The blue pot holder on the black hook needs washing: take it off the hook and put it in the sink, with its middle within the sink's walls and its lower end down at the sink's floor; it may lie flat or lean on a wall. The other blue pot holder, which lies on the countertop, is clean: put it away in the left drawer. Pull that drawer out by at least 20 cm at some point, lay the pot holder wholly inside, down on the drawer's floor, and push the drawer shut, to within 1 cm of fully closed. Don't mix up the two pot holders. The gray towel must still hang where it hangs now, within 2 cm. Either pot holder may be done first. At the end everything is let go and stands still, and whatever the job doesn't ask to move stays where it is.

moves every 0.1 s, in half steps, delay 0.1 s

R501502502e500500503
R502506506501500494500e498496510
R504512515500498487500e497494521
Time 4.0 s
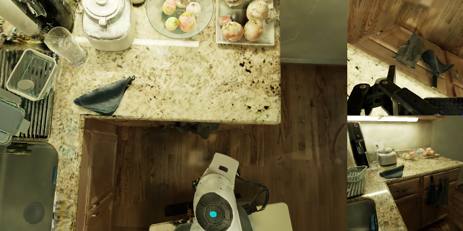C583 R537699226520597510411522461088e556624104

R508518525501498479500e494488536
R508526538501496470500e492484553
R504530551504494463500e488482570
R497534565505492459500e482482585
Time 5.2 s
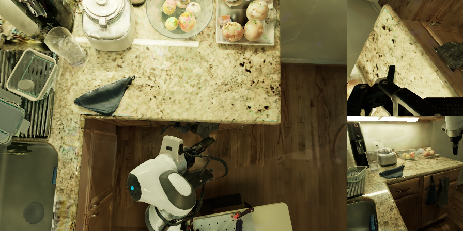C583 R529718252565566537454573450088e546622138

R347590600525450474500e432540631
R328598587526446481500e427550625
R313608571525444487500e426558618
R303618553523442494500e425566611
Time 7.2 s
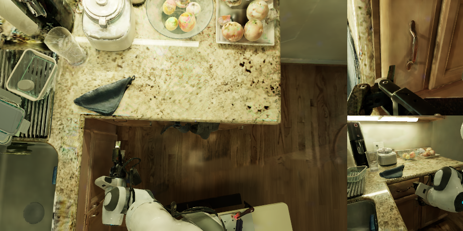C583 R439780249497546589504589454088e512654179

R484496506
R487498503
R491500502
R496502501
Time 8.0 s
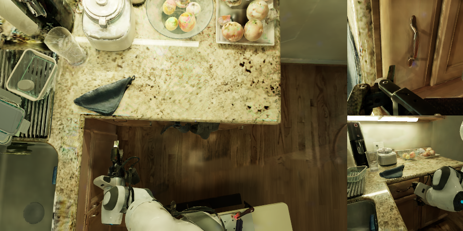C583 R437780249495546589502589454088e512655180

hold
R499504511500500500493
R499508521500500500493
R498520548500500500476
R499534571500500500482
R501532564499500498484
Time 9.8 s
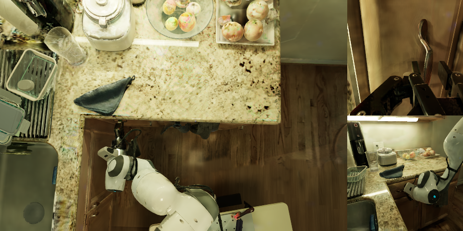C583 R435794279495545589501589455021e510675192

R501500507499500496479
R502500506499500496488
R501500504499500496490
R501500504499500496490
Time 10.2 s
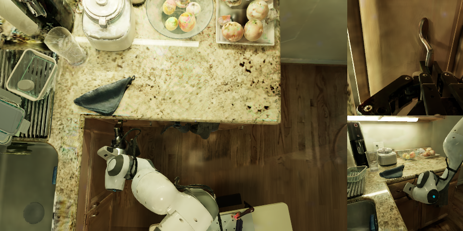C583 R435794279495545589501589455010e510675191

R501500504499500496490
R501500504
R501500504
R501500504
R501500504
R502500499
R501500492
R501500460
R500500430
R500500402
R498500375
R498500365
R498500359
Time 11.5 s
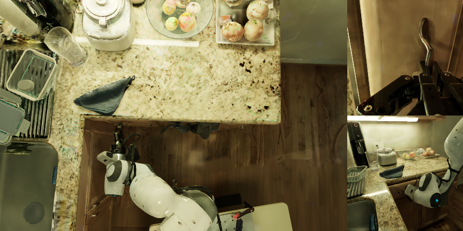C583 R435794270495543590501590457010e509673189

R498500356493498498490
R498500359493498498490
R498500359493498498490
R498500359
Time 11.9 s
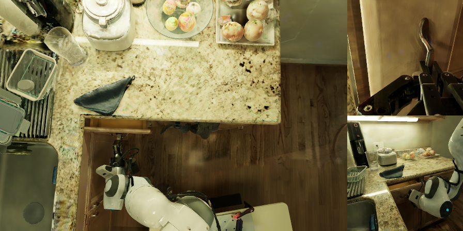C583 R434794256495544590501590456010e506669185

R498500359
R498500388
R498500388
R498500385
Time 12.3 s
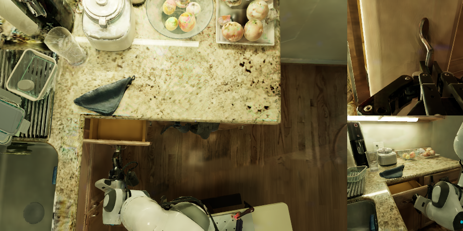C583 R434794242495544590501590456010e504666182

R499500379
R499500369
R499500364
R498500365
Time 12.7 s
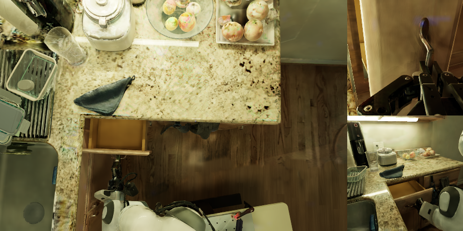C583 R433794229495544590501590456010e502665178

R498500365
R499500366
R499498392
R499498405
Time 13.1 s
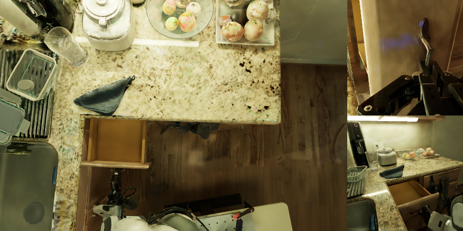C583 R433794216495544590501590456010e499664174

R501498416
R501498432
R500498443
R502498455497500497524
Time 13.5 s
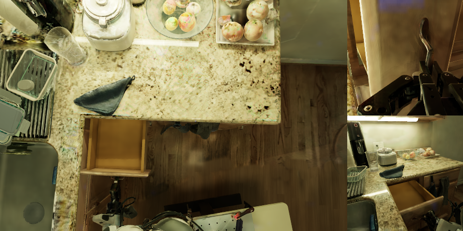C583 R433794207495544589501590456010e497664171

R502498462497500497524
R502498467497500497524
R503498469497500497522
R511490473497502497512
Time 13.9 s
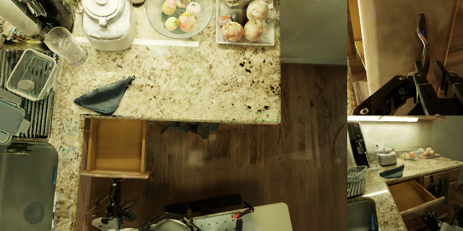C583 R431794203493545589502589455030e496664170

R515482474
R519454464493502495495
R522426454491500495495
R524386463478496492484
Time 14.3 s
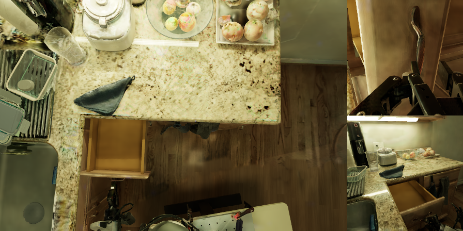C583 R429793198492547588501588453029e498660169

R528356477468490490488
R535336495464486488478
R546368509475488489487
R553372508477488488488
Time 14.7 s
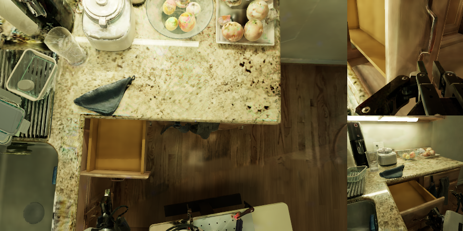C583 R426775195488562577505578438006e509646166

R553404498480490488494
R546420493483492488500
R543444496492494491500
R542466494498496491500
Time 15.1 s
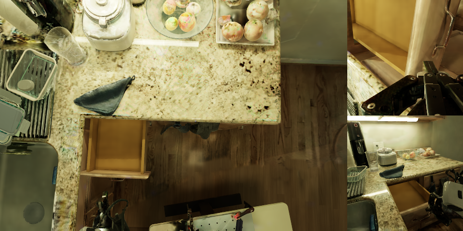C583 R427764196485570570509571431000e520635161

R541484493501500492500
R538494492499500493500
R533494496499502493500
R533492499499502493500
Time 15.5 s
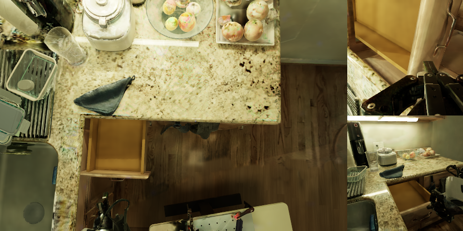C583 R429762195485571569511571430000e523633158

R526490500501502494500
R517490499
R510492500
R504496499
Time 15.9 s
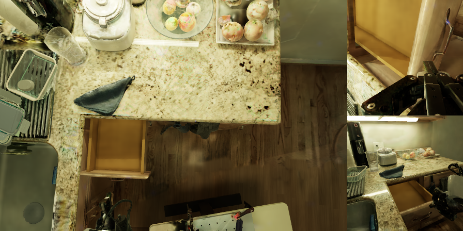C583 R432761195487571570512571430000e525631156

hold
R497504500
R496504501
R496504501
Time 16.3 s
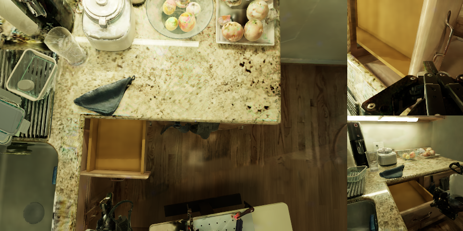C583 R433760195487571570512571430000e525631155

R496504501
R494504499
R494504499
R494504499
R494504499
R494504502e496504508
R489502509497500497500e495506512
R483496517e494510518
R476492530495502494500e493512526
R469488544492504491500e491518533
R464484553490504488500e490522542
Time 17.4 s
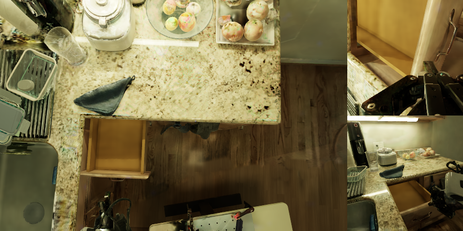C583 R430759198489572568514569429000e525632157

R460482564489504486500e488526549
R460482577487504485500e487532557
R460482587485504481500e487538563
R464484595481504480500e486542568
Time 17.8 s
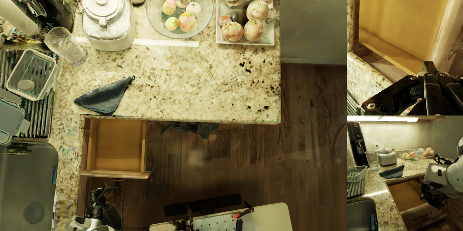C583 R425755206493576564517564425000e525634162

R465484602476504481500e487548573
R470484608472502482500e489552574
R475486614470500483500e490556576
R480488617466498484500e493560576
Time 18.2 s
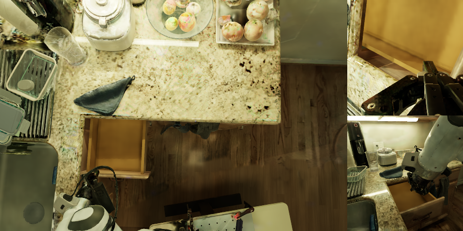C583 R420750224501584553522552417000e524640171

R487492620463496486500e494564578
R493494620461492491500e495568576
R499496622461490493500e499570574
R507496621460488499500e500572572
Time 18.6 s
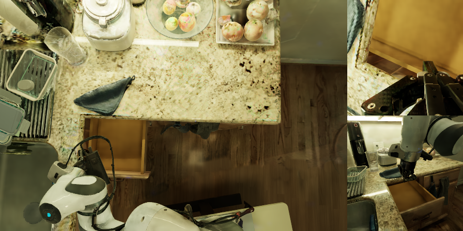C583 R420746241502592540526538411000e525646180

R511496618460486502500e502574568
R516498614461484506500e502574563
R521498610464484509500e503574560
R525500603466482512500e503574554
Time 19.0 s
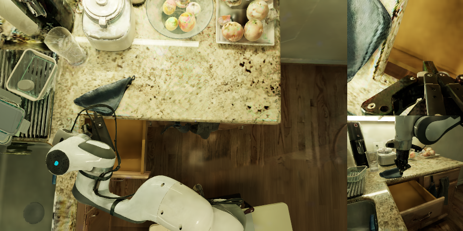C583 R423744260497597522533522408000e528654189

R528500596470482514500e504572549
R530500590473482517500e503570544
R530500581476482518500e503566539
R530500571478484518500e502562534
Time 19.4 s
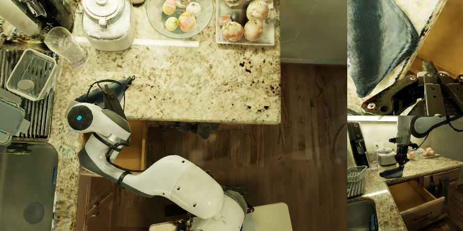C583 R430742279485599507540513409000e531663196

R527500561483486517500e501556530
R522500549484486516500e499550524
R518502537487488513500e497544518
R512504524489490509500e494536515
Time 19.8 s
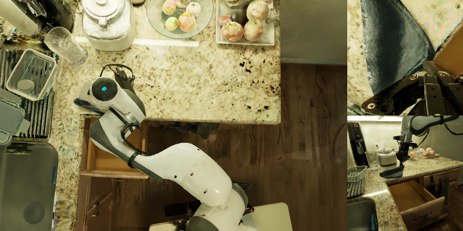C583 R436741290475597501545512411000e533669200

R505506509492492506500e492528509
R497506497491496502500e491518505
R495506488493496501500
R494506487493498498500
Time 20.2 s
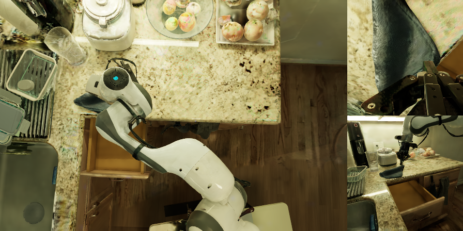C583 R437741293471596499546513412000e534671202

R494506484495498497500
R494508484495498497500
R496508485495498497500
R495508488
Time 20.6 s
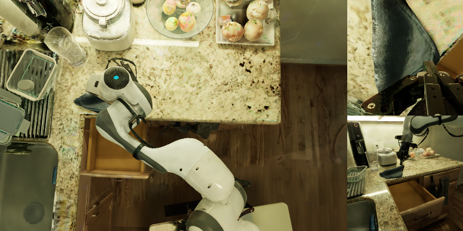C583 R437741292471596498547512412000e533672202

R496506493
R497502497
hold
hold
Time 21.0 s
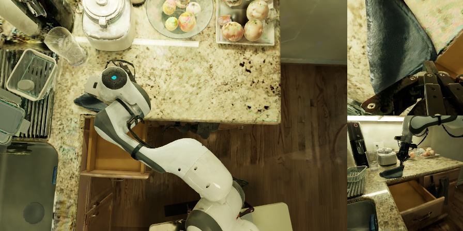C583 R436741291472596496547510413000e532672202

hold
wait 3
R497512500503500497500
R492522499
R479548499509500492500
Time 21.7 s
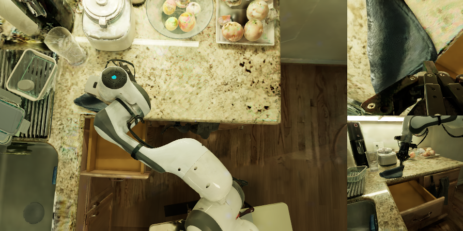C583 R436741291472596496547510413000e532673202

R470572501514500489500
R474562506514500491500
R472568510514502491500
R476570518515504493500
